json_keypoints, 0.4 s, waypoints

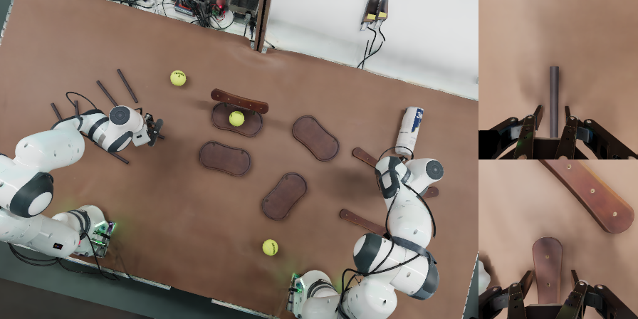R 578 -712 15, 0 1 -100, -96 29 0, 62. L 455 388 16, -1 -1 -100, -99 10 1, 37. Camera 367 -64 1436, 6 1 -100, 28 -96 1
{"right": {"points": [578.5, -712.3, 135.0, 617.8, -723.5, 14.9, 539.1, -699.9, 15.1]}, "left": {"points": [455.9, 388.7, 136.1, 426.8, 391.0, 16.2, 483.3, 385.1, 15.9]}}

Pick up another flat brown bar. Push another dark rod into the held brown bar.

{"right": {"points": [582.6, -713.1, 134.0, 622.2, -724.6, 14.0, 543.5, -701.0, 13.9]}, "left": {"points": [455.8, 388.8, 136.1, 427.0, 391.0, 16.3, 483.1, 385.1, 16.0]}}
